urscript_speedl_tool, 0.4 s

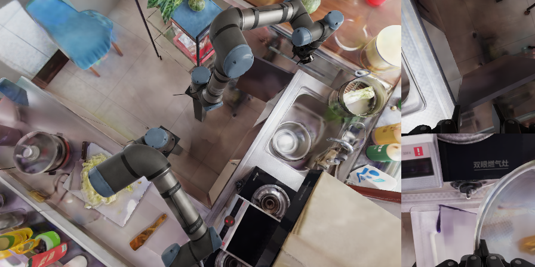R -36 1005 -442, -1 100 1, -59 0 -81, 4. L 560 1001 597, -1 100 0, -59 0 81, 40. Camera 1888, 0 99 16, 100 0 0

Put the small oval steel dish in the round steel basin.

speedl(in_tool([0.005, -0.044, -0.009, 0.00, -0.01, -0.08]), a=5) # right
rq_move(255) # right
speedl(in_tool([0.000, 0.000, 0.000, 0.00, 0.00, 0.00]), a=5) # left
rq_move(139) # left
